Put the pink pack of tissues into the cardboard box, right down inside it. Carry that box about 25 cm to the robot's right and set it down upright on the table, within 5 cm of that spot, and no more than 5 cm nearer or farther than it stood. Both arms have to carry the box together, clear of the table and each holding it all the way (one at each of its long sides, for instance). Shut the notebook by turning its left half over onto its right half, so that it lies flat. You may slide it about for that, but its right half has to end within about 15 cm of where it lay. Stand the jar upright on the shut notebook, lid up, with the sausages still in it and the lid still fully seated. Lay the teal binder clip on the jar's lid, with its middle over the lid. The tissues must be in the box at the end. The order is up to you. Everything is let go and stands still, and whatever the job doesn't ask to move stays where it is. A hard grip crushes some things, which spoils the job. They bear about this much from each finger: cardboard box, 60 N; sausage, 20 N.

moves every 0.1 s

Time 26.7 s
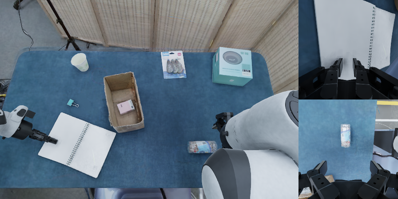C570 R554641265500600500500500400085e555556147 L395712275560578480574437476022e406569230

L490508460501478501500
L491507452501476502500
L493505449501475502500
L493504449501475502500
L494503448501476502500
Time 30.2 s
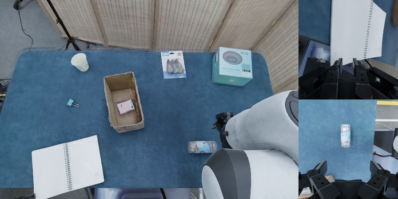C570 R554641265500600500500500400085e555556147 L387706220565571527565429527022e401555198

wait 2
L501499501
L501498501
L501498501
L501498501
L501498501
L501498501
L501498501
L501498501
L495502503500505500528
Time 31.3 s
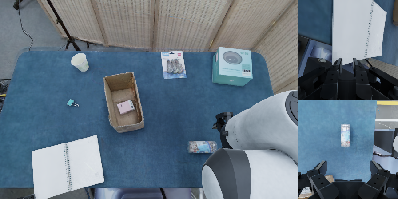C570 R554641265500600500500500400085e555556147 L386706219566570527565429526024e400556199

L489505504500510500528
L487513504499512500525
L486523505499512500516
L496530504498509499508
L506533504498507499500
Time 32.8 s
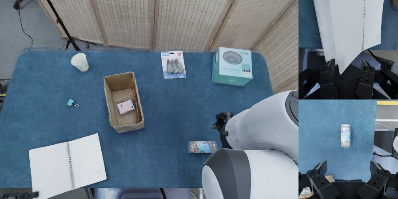C570 R554641265500600500500500400085e555556147 L392701222569572506570431517050e406553197

L536453513485506516500
L542456514485506519500
L545464514484506521500
L546470513483505522500
L545479511483504523500
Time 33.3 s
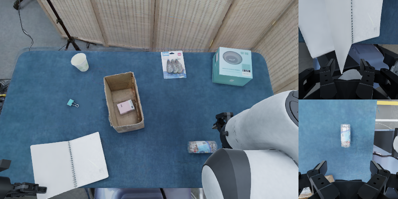C570 R554641265500600500500500400085e555556147 L405687227552584483585451521050e426548175

L543485509484503524500
L541493508486501525500
L540498507489500527500
L540504507493499528500
L538509508496498530500
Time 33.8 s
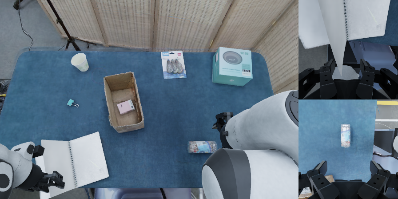C570 R554641265500600500500500400085e555556147 L420684231525591467596482524050e436550166

L537516509500498531500
L537520510503498531500
L538525510505499529500
L539529511506500528500
L529525509505500520500
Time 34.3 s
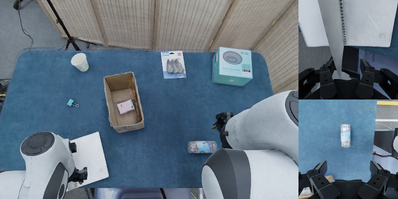C570 R554641265500600500500500400085e555556147 L433689234490594468596518523050e441550165

L529530509503500519500
L531535510502499519500
L527530511502499514500
L531535511500498512500
L531539511498497511500
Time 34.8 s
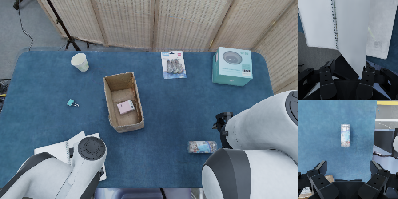C570 R554641265500600500500500400085e555556147 L438697235465589471589542521050e442549179

L531539510498497510500
L537539509497496507500
L540530507496495502500
L539521505496495500500
L533503504497496499500
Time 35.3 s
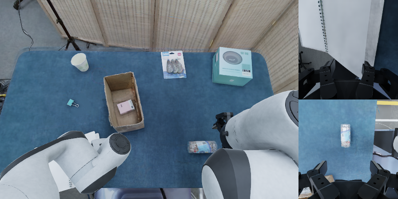C570 R554641265500600500500500400085e555556147 L445705238457585469584550520050e437551203

L526488503499497499500
L519475502
L514468500
L509473500
L507482500
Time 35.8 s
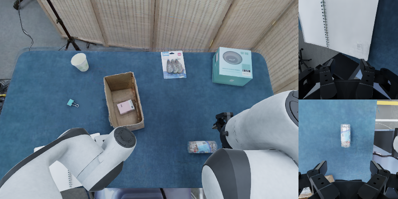C570 R554641265500600500500500400085e555556147 L449698240457584468583551522050e439550198

L507491498
L508498494
L509501492
L510503492
L508502494
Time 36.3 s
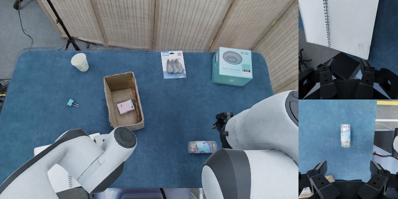C570 R554641265500600500500500400085e555556147 L450696240457584468583551522050e441550194

L506501496
L503501499
hold
hold
hold
R500512501500500495500 L489494506502500497500
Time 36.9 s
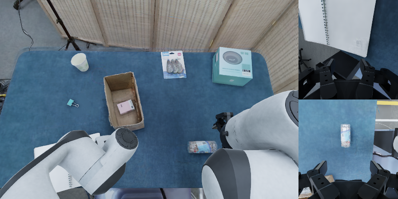C570 R554641265500600500500500400085e555556147 L451696239458585467584550521050e441550192

R500524502500500491500 L478487511504500494500
R500535503500500486500 L466480517507501492500
R501542505500500484500 L457475520509501491500
R502539506501500485500 L460476518509502493500
R503540508501501485500 L460476517509502492500
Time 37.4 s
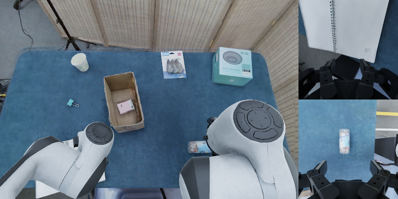C570 R553652264515599499502499400085e553554151 L441690244467590472589540523050e443549179

R505540509501501484500 L461476517509502492500
R505542509501501483500 L460476517509502491500
R503532508501501488500 L470483512507502494500
R502534508501500488500 L469483512507502493500
R502535509501500487500 L468482514507502493500
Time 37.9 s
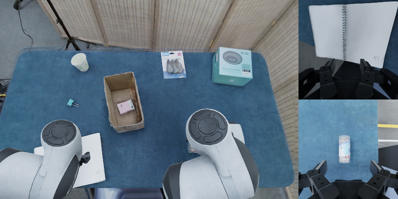C570 R553664265532595499501499400085e548551160 L429682249475595480592529524050e444551166

R502540510501500485500 L463479516508501491500
R500533508501501489500 L470484513506500493500
R499536508501501489500 L469484513506501493500
R500537509501500488500 L468483514506501492500
R500541510501500486500 L464480516507501491500
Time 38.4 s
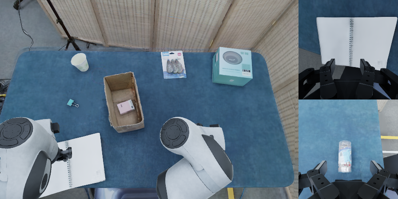C570 R555676266549587500501500400085e545549173 L418675254484598488595518524050e444552161

R497533510501500491500 L471485513506501493500
R494534511500501492500 L471483515506501493500
R494532513501501492500 L473484515505501494500
R496530513501501492500 L473483516505501494500
R496528511500501493500 L475485515504500494500
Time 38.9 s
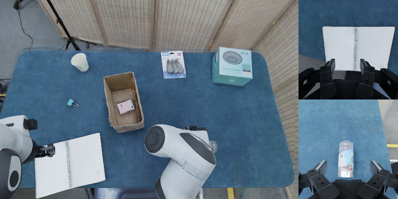C570 R554686267559580502502501400085e545549189 L408669258493600495597508524050e442552158

R497524509499502493500 L478488513503500495500
R497520509499502494500 L482490511502500496500
R497517509500502494500 L484492510501500496500
R498515509500501495500 L486494509501500497500
R498513508500501495500 L487495508500500497500
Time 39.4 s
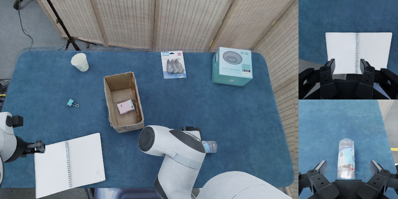C570 R554692267565576501502500400085e547550201 L403665260497600500597503523050e441552158

R498512507500501496500 L487496507500500497500
R498511507500501496500 L487496507500500497500
R497511507500501496500 L487497507499499497500
R497508507500501496500 L489498506499499497500
R497506506 L492500505
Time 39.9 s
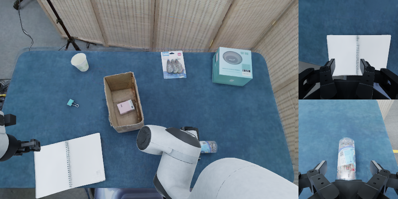C570 R555695268567574500501499400085e548552207 L400663262499600502597501523050e440552159

R497504506 L494501504
R497502506 L495501503
R497502505 L495501503
R497501505 L495501502
R497502504 L496501501
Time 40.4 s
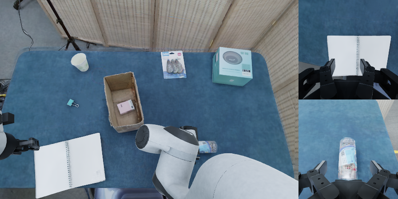C570 R554696269568573500500499400085e548553209 L399663262500600501597500524050e440551160

R498502503 L498501500
R499501501
hold
hold
hold
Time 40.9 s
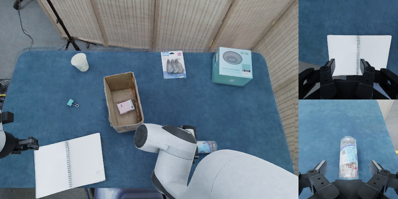C570 R554696269569573500500499400085e548553211 L398664263501600500597499524050e439551162

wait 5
R505507500
R511515500
R516525499500499501500
R519532497
R517533495
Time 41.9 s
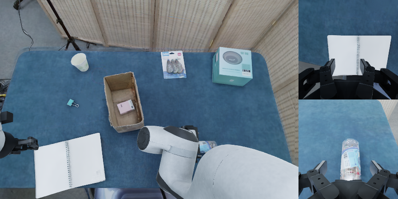C570 R558700270571571502502501400085e550555215 L398663263500600500597499524050e439551162

R512533495499501503500
R507530497499501504500
R504527498500501504500
R502523500500501504500
R501519501500501504500
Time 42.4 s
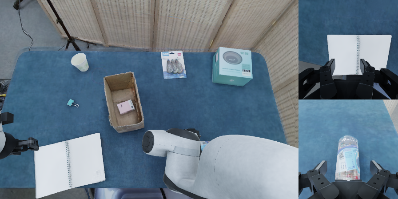C570 R561707269571570502503500400085e552558222 L399663262501600500597499524050e439551161

R500518502499502504500
R499518502499502504500
R499518502499501504500
R499518502500501504500
R499516501500501504500
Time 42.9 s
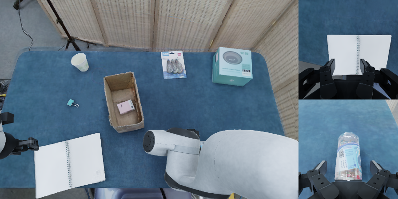C570 R562710269571571502502500400085e553560225 L399663262500600500597499524050e439551161

R499513501499501504500
R498511501499501504500
R498509501500501504500
R498508501500501504500
R499508500500501503500
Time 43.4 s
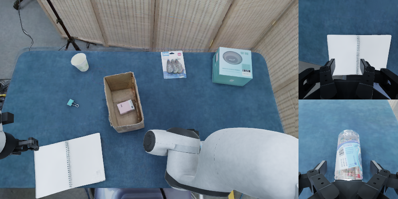C570 R561712269570572501502500400085e553561227 L399663262500600500597499524050e439551161

R500507500
R500505500
R499503500
hold
hold
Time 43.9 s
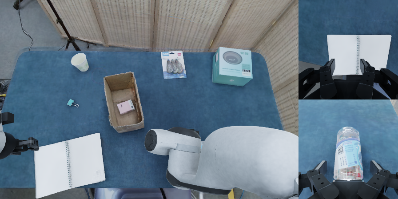C570 R561713269568573501501500400085e554562228 L399663262500600500597499524050e439551161

hold
hold
R500499500500499500460
R500499500500499500460
R500499500500500500460
R500499499500500500460
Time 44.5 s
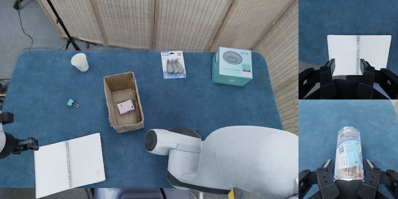C570 R561713269568573501501500400059e554562228 L399663262500600500597500524050e439551161

R500499499500500500460
R500499499500500500460
R500499499500500500460
R500499499500500500460
R500499499500500500460
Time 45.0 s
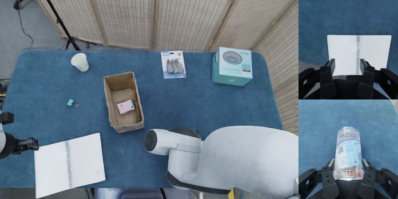C570 R561713269568573501501500400049e554561227 L399663262500600500597500524050e439551161

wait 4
R494489499500500505490
R489479498500500510490
R476472497499500516490
R467466494499500519490
R461467491500499519490
R459471489500498517490
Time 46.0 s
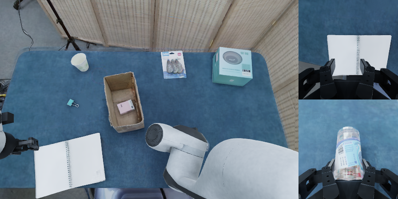C570 R549708270551586500500500400049e552556217 L399663262500600500597500524050e439551161

R461476488500498516490
R460481487499498515490
R460485488499499515490
R458487489500499515490
R471490491500499511490
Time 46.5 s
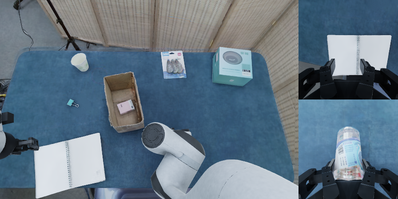C570 R532703268532595500500500400049e548552207 L399663262500600500597500524050e439551161

R469490491500498511490
R466490491500498512490
R459490491500498514490
R469491492500498511490
R468491492501498511490
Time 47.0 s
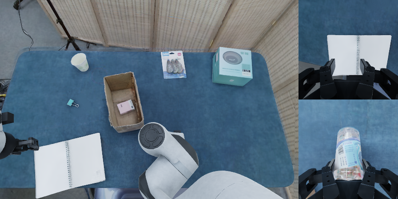C570 R518701266517599499500499400049e546551203 L399663262500600500597500524050e439551161

R465491492501499512490
R459491491501499514490
R469492492501498510490
R468492492501498511490
R465492493501498512490
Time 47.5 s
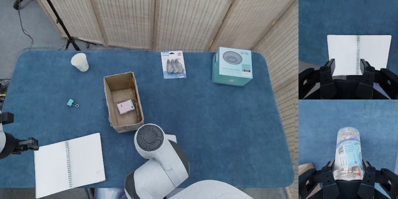C570 R503699264501600499500499400049e543551201 L399663262500600500597500524050e439551161

R459491493501498515490
R469493494501498511490
R466493494501498511490
R462492495501498513490
R454492496501498515490
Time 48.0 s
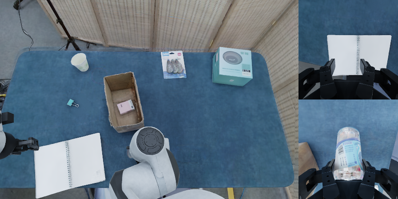C570 R490697262486599499500499400049e541551200 L399663262500600500597500524050e439551161

R463494497501498512490
R461495497501498513490
R458496497501499514490
R451496497500499517490
R460497498500498513490
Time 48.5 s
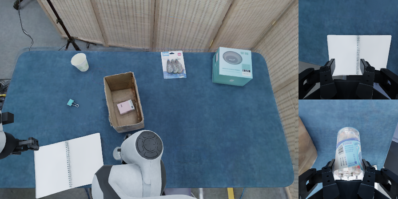C570 R476695260470595499500499400049e539551201 L399664262500600500597500524050e439551161

R458497498500498513490
R456497499501498514490
R449496498501499517490
R460498498500499513490
R459497499500499514490
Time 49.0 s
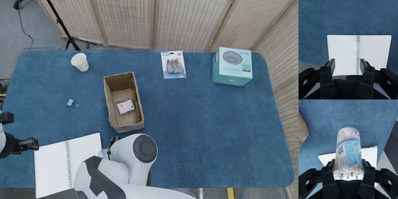C570 R461693258455590499501499400049e538553207 L399664262500600500597500524050e439551161

R457497501500499515490
R451495501500499517490
R460497501500499514490
R459497501500499514490
R461496501500499513490
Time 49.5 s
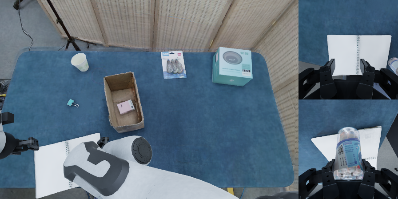C570 R448692257442581498502499400049e539557217 L399664262500600500597500524050e439551161

R460496501501499513490
R464495501501500512490
R468496501501500510490
R472497500501499508490
R476497499501499507490
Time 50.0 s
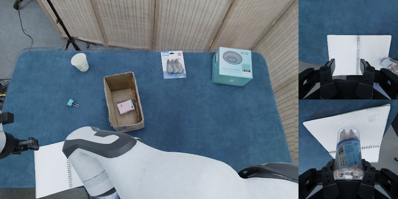C570 R438690257433574498501499400049e538562225 L399664262500600500597500524050e439551161

R479497499501499506490
R481497500501499506490
R482496500501499506490
R481496500501499506490
R481495499501499507490
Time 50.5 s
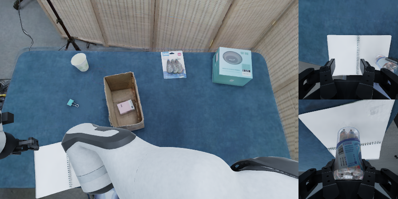C570 R434691257430572499501499400049e537563227 L399664262500600500597500524050e439551161

R484495499501499506490
R487496500501499505490
R489496500501499504490
R490496500500499504490
R491495500500499504490
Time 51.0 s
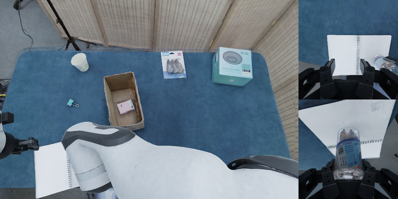C570 R433690256429571499501499400049e536564227 L399664262500600500597500524050e439551161

R491495500500499504490
R493496500501499503490
R495498500
R498499500
hold
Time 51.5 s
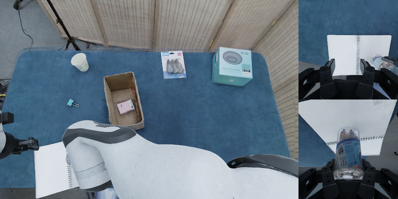C570 R431689256427568498502500400049e536564228 L399664262500600500597500524050e439551161

hold
hold
R500504499
R500508499
R499511499
R499512500
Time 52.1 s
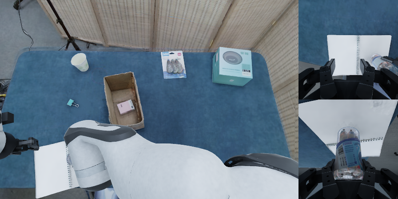C570 R431691256427569499502500400049e535565228 L399664262500600500597500524050e439551161

R499511500
R499510501
R499509501
R498507501
R498506500
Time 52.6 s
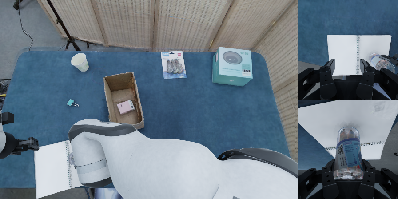C570 R431695256427569498502500400049e534567230 L399664262500600500597500524050e439551161

R499506500
R499504500
R499502500
hold
hold
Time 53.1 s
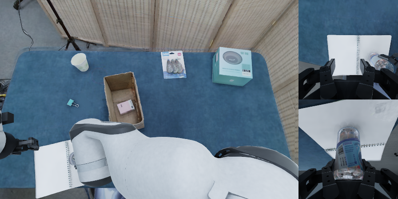C570 R430696256427568498502500400049e533568231 L399663262500600500597500524050e439551161

hold
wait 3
R501500500500500500526 L500500500500500500515
R501500500500500500526 L500500500500500500515
R501500500500500500526 L500500500500500500511
R501500500500500500519
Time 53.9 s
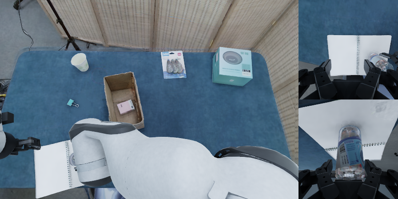C570 R430696256427568498502500400068e533568231 L399663262500600500597500524065e439551161

R501500500500500500511
hold
hold
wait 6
R508493499 L509501511
R515487499 L519502521
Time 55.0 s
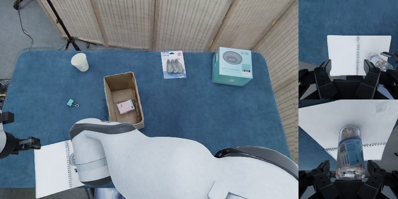C570 R430696256427568499502500400075e533567230 L399663263500600501597500524064e439551162

R522478499 L528504532500501500500
R527470497500500498500 L534506538
R527470495 L531506535
R527466492500499496500 L531507536499501498500
R527464489500498494500 L531507536
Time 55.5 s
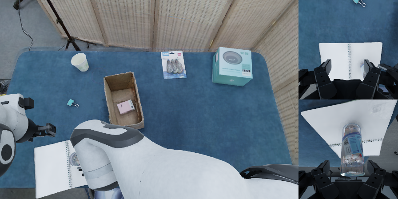C570 R436687258427568498502500400075e538560222 L409665275497600500598503521064e436549171

R529462488500498493500 L533506539500500497500
R532462490501498490500 L536506541500500497500
R536463492501498488500 L537506541500500497500
R540465494502498486500 L537507541499500496500
R544471499502499485500 L536507541499500497500
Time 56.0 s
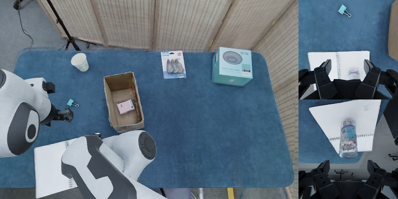C570 R442673256431572494507499400075e538551197 L422666288498600500598502520064e434548183

R548477505503499484500 L535507542499500497500
R550482510503499484500 L534506542
R551489518502499485500 L533506542
R551496524501499486500 L532506542
R551501528500499486500 L532506542
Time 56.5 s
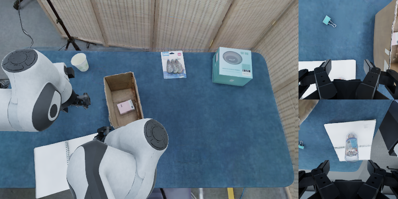C570 R457666262443582495511502401075e535550178 L434668302499600500598501520064e431549197

R538503520500500489500 L522505531
R534505522499500490500 L522504531499501499500
R531504525500499490500 L522503531
R533505531500498489500 L526502535
R525503527499499492500 L522502528
